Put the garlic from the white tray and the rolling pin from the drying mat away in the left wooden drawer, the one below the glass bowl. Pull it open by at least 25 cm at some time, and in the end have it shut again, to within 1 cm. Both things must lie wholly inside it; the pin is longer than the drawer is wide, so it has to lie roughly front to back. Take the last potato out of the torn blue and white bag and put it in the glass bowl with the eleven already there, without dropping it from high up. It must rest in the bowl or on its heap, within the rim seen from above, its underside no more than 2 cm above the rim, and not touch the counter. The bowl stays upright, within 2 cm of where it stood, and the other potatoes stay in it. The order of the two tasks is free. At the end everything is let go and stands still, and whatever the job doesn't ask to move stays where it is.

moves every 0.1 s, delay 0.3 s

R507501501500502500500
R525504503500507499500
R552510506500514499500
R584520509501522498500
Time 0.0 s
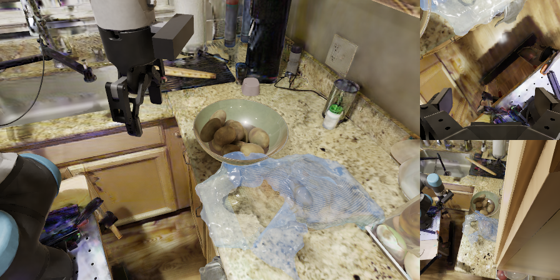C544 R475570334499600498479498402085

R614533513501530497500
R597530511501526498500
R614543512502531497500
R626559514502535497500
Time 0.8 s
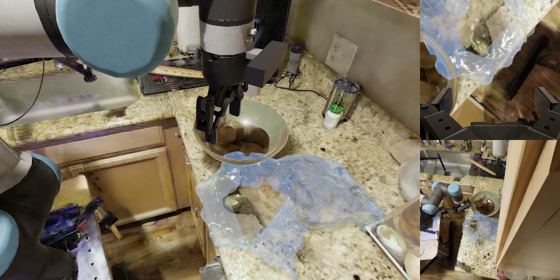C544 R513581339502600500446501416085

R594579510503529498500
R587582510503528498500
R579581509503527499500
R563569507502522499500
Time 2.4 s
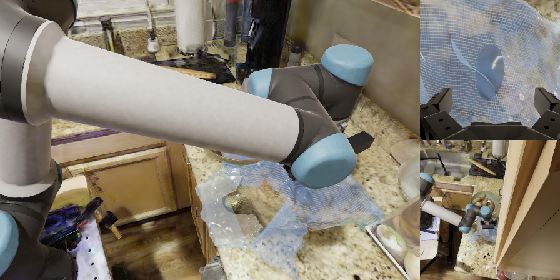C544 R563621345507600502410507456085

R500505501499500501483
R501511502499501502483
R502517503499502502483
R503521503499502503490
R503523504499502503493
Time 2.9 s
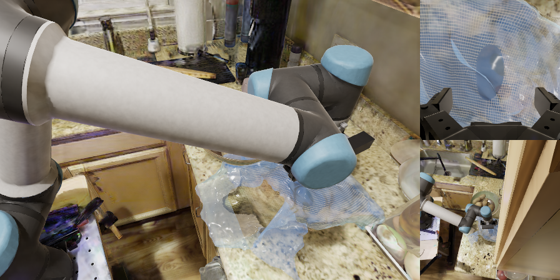C544 R563621345506600502410507456085

R504523504499502503500
R503521504499502502500
R503521504
R503522504499502502500
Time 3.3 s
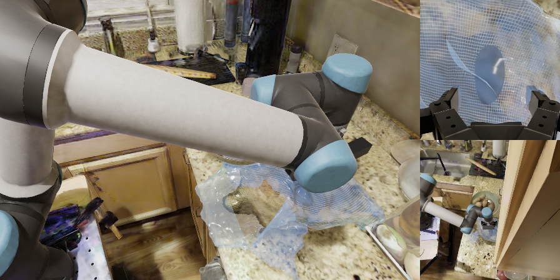C544 R564626346504600502410504458068

R503523504
R502524504
R502524504499501502500
R502524504
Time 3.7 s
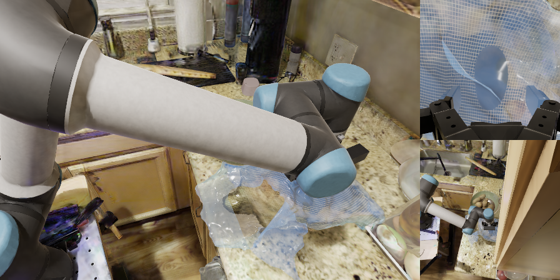C544 R564631346503600501409503459068

R501522503499501502500
R501523502
R500523502
R500524502
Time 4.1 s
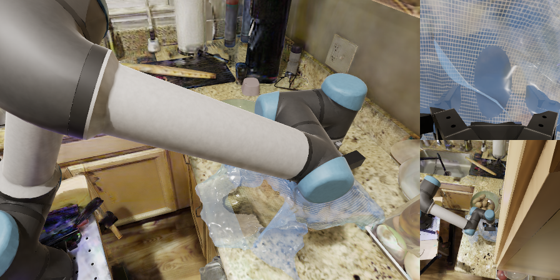C544 R565637347501600500408501460068

R500523501
R499519501
R499515501
R498512501
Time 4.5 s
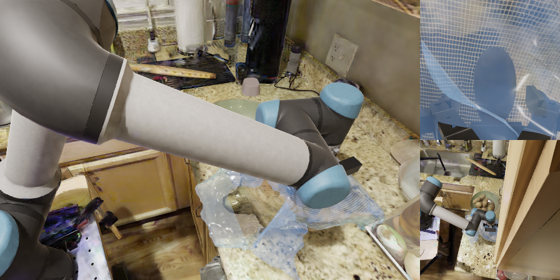C544 R565642347500600500408500461068

R498510501
R498508501500500500460
R498505501500500500460
R498504501500500500460
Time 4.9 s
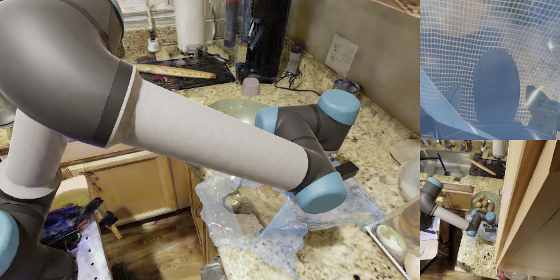C544 R566646347500600500408500461068

R499503501
R499502501500500501460
R499502501500500501460
R499501501500500501460
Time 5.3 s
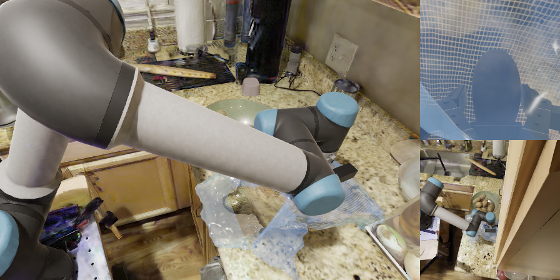C544 R565647347500600500408500461051

R499500501500500500460
hold
hold
hold
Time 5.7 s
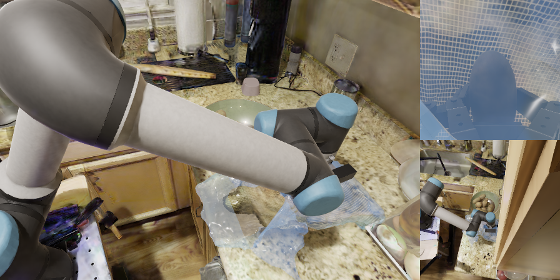C544 R565647347500600500408500461045

hold
R500493500
R500487500
R500481500
R500476500
R500473500
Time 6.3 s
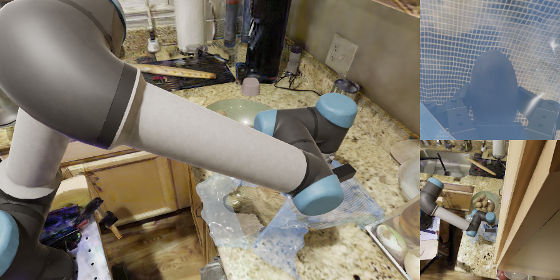C544 R565648348500600500408500461045

R501472500
R501471500
R501472500
R500472501
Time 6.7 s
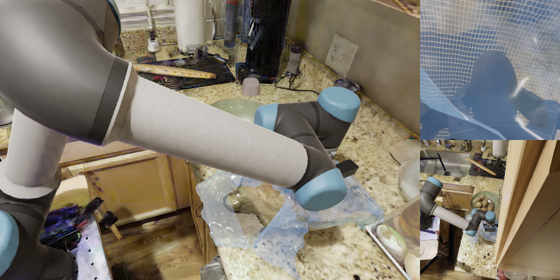C544 R565643348500600500408500461045

R498472502
R497472503
R496472503
R496472503
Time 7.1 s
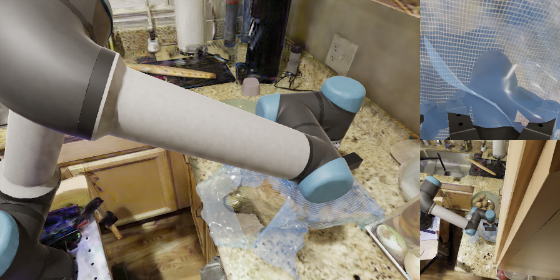C544 R564638348500600500408499461045

R496472503
R496471504
R496472504
R495473504
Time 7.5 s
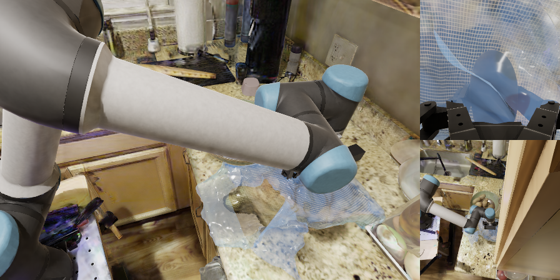C544 R563633348500600500408499461045

R494473504
R493473505
R493473505
R493473505
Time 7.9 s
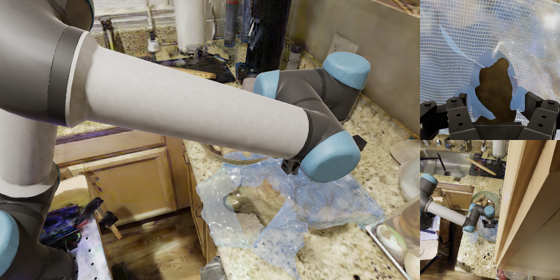C544 R562626349500600500408499461045

R493473505
R493473505
R493473505
R495479504
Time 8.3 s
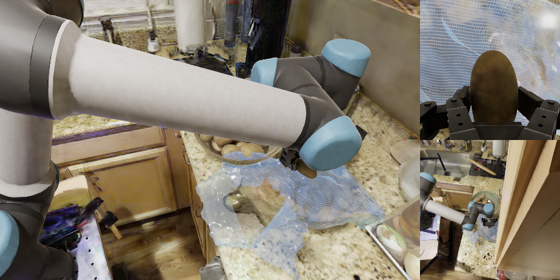C544 R560621351500600500408499461045

R497484503
R498489502
R500492501
R500494500
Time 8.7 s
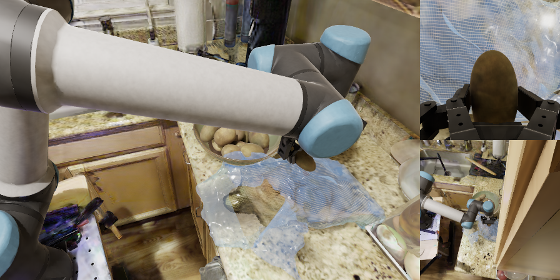C544 R558616352500600500408499461045

R501495500
R501496500
R501497500
hold
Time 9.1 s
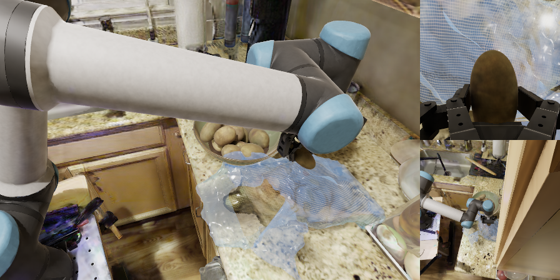C544 R558614352500600500408500461045

hold
hold
hold
hold
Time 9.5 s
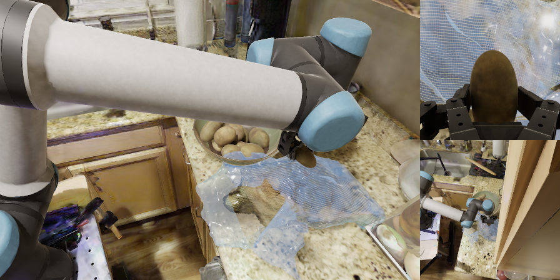C544 R558613352500600500408500461045

R496500508500496501490
R486497531500487501490
R470493563500473500490
R451489596500458500490
R431485621500446500490
R441487600500455500490
R429486605500451500490
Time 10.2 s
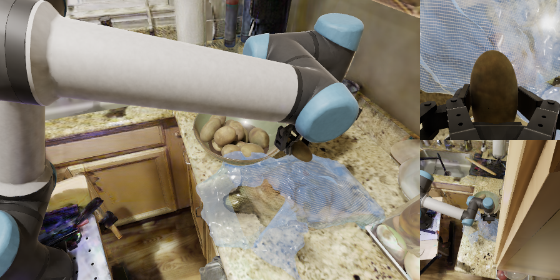C544 R555613359500600500412500452045

R424486602500450500490
R438489579500461500490
R438489573500463500490
R450491555500471500490
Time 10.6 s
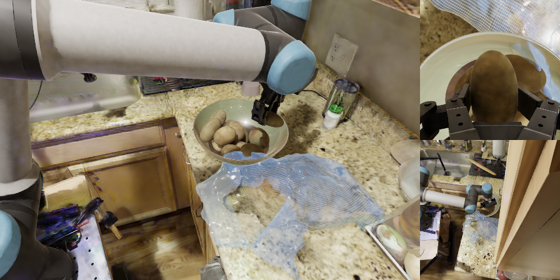C544 R540609385500600500438500421045

R464494538500479500490
R477496524500487500490
R487498513500493500490
R494499506500496500490
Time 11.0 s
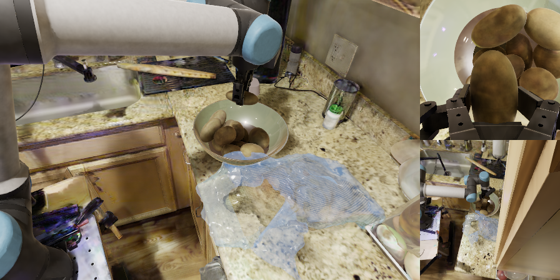C544 R525607403500600500466500406045

R497499503
hold
hold
hold
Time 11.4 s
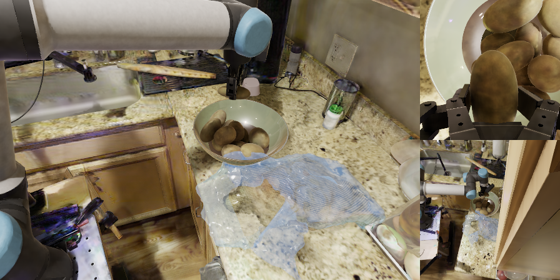C544 R521606407500600500474500403045

hold
hold
hold
R505505501500502500490
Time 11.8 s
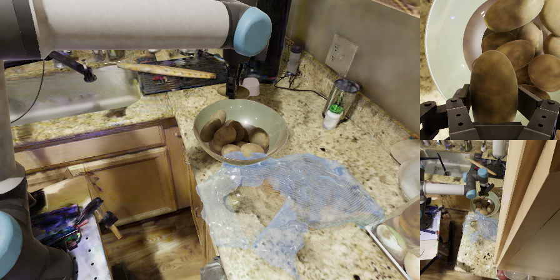C544 R520606407500600500475500403045

R509509502500504500490
R513513503500506500490
R515517504500507500490
R517519504500508500490
R518520504500508501490
R518521504500508501490
R516519504500507501490
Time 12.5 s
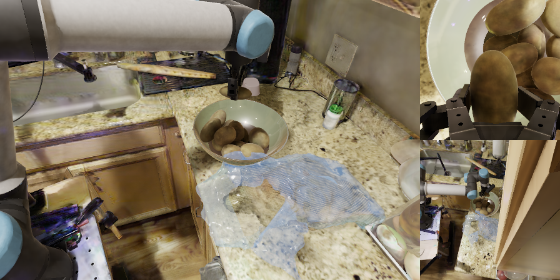C544 R522608408500600500471500404045

R515520504500506500490
R515521504500506500490
R515523504500506500490
R515524504500506500490
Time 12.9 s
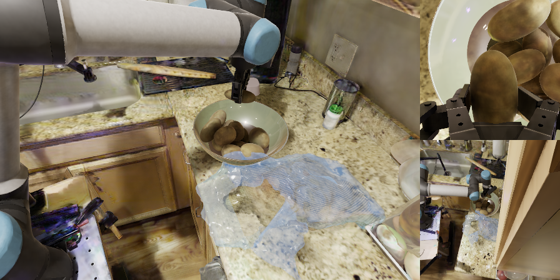C544 R526611409500600500466500406045

R515525504500506501490
R515525504500506501490
R515525504500506501490
R513522503500505500490
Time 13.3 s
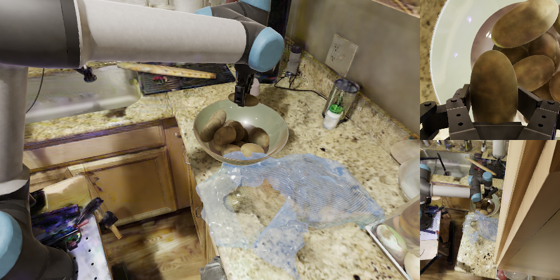C544 R529616410500600500461500408045

R510523503500504500490
R508524502
R506526502
R505529502
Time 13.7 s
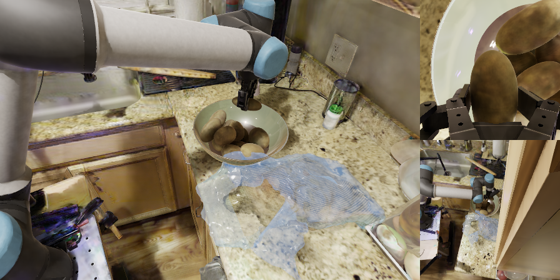C544 R532620411500600500457500410045

R504530502
R503531502
R502530501
R501528501
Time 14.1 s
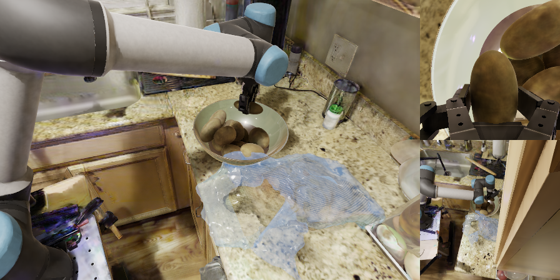C544 R534625412501600501456501410045

R500526500
R500520500499501501514
R499516499499501501512
R499512499499501501512
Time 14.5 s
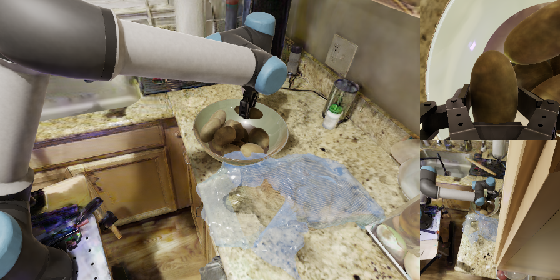C544 R535630413501600501456501410045

R499509499499501501512
R499508499499500501512
R499508499
R499507500
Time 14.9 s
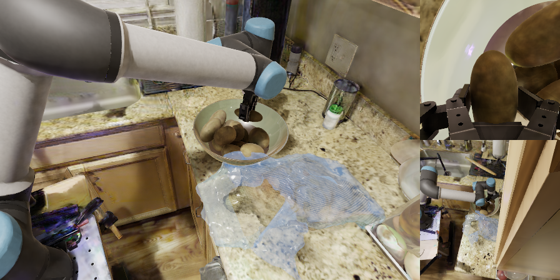C544 R535633413501600500455501411051

R499505500
R499503500
hold
hold
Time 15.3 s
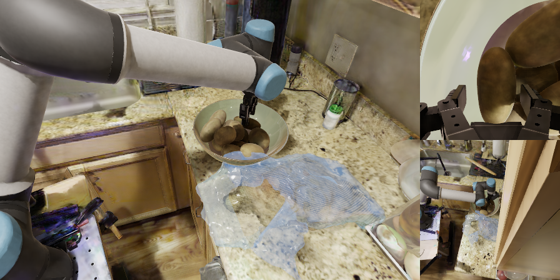C544 R535634413500600500455500411057

hold
R500493500
R500487500
R500481500
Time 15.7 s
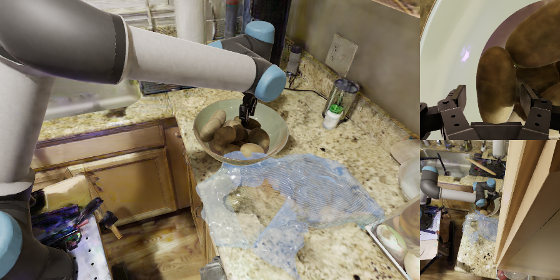C544 R535635413500600500455499411057

R501475500
R501471500
R501469501
R501468501
R501473501
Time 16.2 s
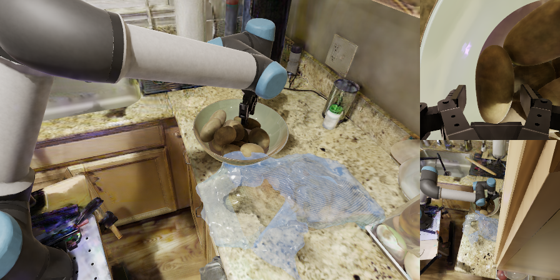C544 R534634412499600499455499411057

R500474500501500499469
R498474499501500499469
R496472499501500499469
R494471498
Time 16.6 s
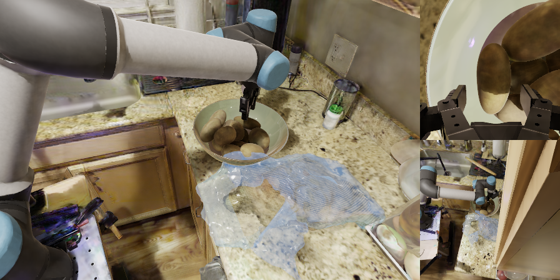C544 R534627412499600499455499411057

R493470498501500499480
R493469498
R493469499
R495475499
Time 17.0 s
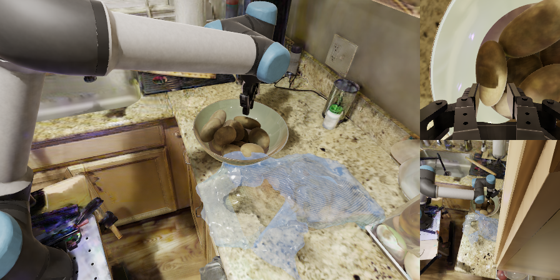C544 R533623412499600499455499411028

R497480500
R498486500
R499489501
R500491501
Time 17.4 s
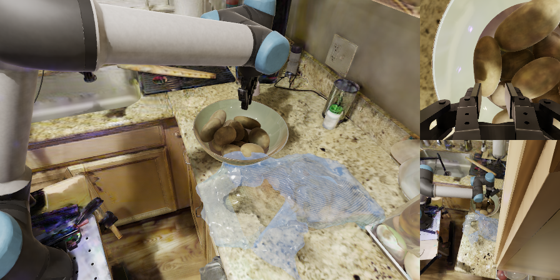C544 R532617411499600499456499410026

R500492501
R501493501
R501495501
R501497500
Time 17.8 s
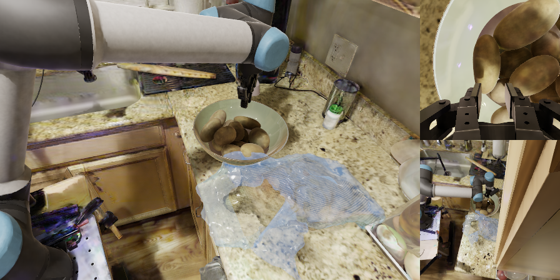C544 R531616411499600499456499410026

hold
hold
hold
hold
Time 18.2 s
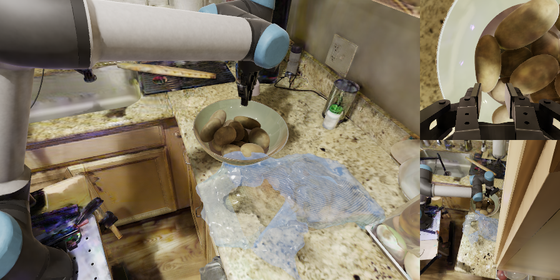C544 R531614412500600500455500411026

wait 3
R497501499500501500500
R487499499500504499500
R472497497500507498500
R453494495500511496500
R434492492500516495500
R415493487501520493500
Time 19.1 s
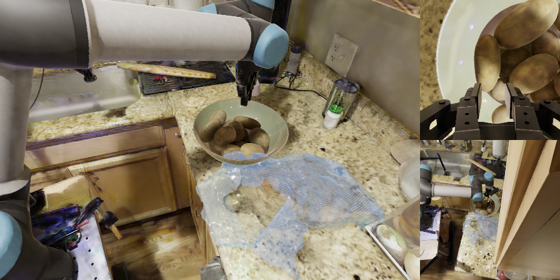C544 R531614412500600500455500411026

R399495480502523492500
R387499472503526491500
R378505464504528491500
R404506470504522493500
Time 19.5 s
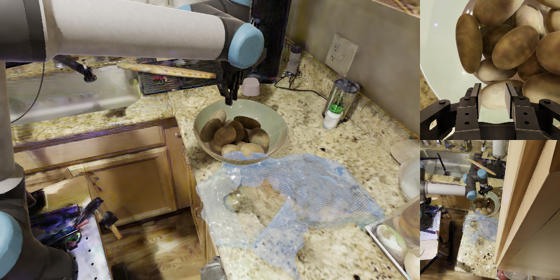C544 R516612410504600500444502417026

R401512464505523493500
R399519458506524493500
R392525450507526493500
R390532443508527492500
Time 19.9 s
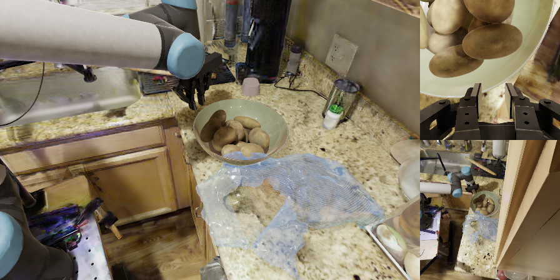C544 R490613402511599501428509431026

R415527454506521494500
R421530453507520495500
R429531454507519495500
R434532455507518496500
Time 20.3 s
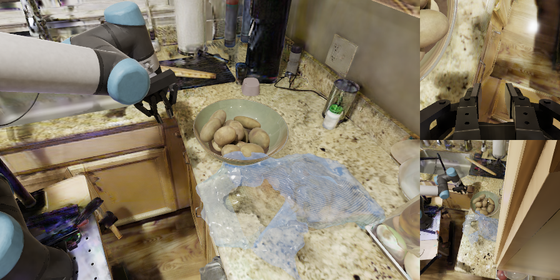C544 R469617393516599503418516445026

R442530459506516496500
R456524468505512497500
R471516479503508498500
R483510487502504499500
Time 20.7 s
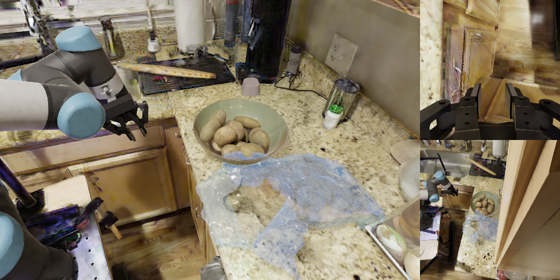C544 R448625380522597506410523463026

R491505493
R495503497
R497502498
R498501499
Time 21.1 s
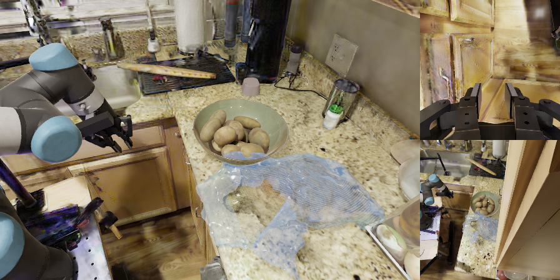C544 R440629374524597507408526471026

hold
hold
hold
hold
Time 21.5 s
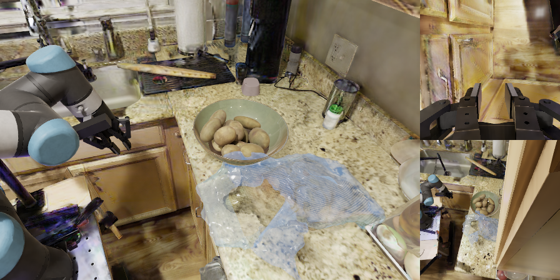C544 R439629373525597508408526472026

hold
R502501502
R508503507500500498500
R515506514500500496500
R524511523500500493500
R533516532499501491500
R540523540499501489500
R544531547500501487500
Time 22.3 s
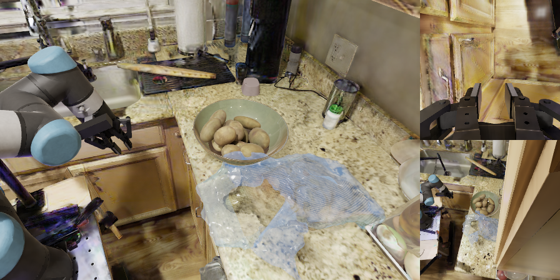C544 R440630374526596508408527472026

R546539551500501485500
R545547554501501484500
R542555553501501483500
R537561551502501483500
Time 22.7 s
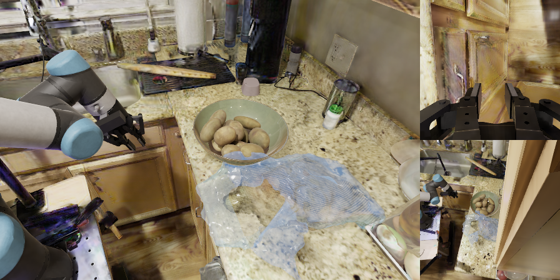C544 R449635383534594507410535472026

R530565546502502483500
R524567540503502484500
R517566532503502485500
R511563525503502486500
